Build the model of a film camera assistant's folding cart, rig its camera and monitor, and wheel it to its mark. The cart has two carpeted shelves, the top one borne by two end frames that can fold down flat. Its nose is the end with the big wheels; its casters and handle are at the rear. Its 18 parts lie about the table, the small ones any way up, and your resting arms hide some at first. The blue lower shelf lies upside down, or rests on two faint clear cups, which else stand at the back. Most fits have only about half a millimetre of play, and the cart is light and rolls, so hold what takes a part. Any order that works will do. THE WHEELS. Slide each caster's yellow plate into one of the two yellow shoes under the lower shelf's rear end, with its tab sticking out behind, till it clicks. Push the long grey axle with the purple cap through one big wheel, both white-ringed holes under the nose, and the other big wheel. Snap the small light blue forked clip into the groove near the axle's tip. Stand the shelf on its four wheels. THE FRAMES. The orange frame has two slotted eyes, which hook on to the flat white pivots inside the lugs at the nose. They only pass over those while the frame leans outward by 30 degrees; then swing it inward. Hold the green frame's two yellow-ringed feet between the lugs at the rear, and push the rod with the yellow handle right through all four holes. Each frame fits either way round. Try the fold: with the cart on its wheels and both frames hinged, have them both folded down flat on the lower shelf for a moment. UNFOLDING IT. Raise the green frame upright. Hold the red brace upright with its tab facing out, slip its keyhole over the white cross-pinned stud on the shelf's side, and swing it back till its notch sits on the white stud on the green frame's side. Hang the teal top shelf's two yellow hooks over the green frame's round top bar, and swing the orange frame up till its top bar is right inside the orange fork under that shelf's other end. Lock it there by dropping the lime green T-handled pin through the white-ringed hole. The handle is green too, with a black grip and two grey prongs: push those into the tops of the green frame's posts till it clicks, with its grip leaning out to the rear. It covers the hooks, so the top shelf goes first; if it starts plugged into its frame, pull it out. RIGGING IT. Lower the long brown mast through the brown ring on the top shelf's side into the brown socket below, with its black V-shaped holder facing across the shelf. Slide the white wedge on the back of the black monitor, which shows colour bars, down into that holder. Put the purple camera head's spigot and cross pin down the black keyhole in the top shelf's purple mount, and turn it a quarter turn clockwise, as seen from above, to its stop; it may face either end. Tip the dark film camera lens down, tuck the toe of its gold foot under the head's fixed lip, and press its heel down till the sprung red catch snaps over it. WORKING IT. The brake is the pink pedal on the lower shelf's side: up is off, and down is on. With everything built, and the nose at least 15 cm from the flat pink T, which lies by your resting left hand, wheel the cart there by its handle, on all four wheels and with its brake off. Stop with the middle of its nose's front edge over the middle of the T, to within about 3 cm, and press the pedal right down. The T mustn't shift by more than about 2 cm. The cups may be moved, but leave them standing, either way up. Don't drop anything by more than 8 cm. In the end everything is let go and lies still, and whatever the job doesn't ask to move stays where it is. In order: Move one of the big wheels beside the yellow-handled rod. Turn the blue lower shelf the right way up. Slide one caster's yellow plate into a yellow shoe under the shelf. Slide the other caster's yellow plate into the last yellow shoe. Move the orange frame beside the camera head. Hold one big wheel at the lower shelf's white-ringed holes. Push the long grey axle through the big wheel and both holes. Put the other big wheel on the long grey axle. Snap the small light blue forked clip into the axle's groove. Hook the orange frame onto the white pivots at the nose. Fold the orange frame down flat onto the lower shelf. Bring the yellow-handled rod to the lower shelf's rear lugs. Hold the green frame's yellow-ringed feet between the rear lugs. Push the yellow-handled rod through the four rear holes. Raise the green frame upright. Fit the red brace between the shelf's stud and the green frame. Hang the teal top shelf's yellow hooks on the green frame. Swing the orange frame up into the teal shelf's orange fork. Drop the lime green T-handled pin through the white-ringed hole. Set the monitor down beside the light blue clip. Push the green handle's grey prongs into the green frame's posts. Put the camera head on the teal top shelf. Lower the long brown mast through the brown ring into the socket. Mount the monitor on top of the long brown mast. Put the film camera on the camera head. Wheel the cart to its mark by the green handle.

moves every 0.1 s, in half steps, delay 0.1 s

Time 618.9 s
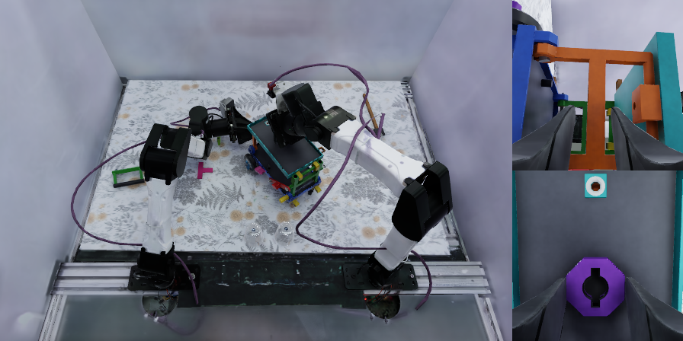C560 R516687385461570560584500554042 L503704407598499519497400509026

L484496497504506500500
L483496499504506500500
L480500500504506502500
L483498499504506502500
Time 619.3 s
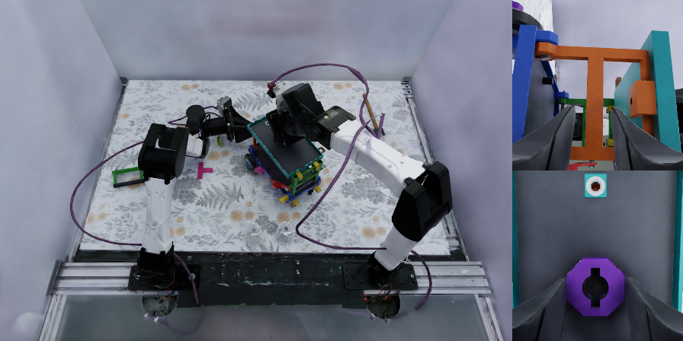C560 R516687385461570560584500554042 L501704408598499518497400509026

L488496497504506500500
L495496496
L498496495
L498496495
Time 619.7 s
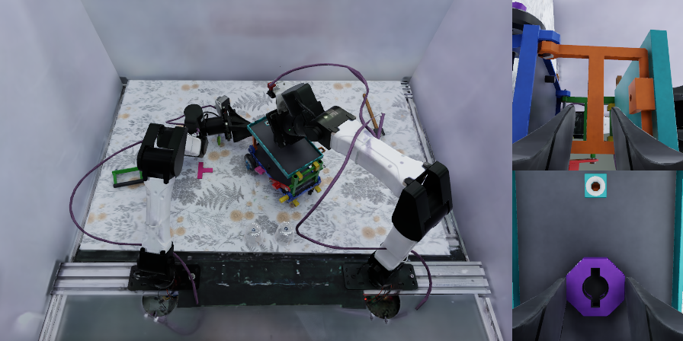C560 R516687385461570560584500554042 L500704408598499518498400508026

L498494495
L498494495
L497496497
L496498498
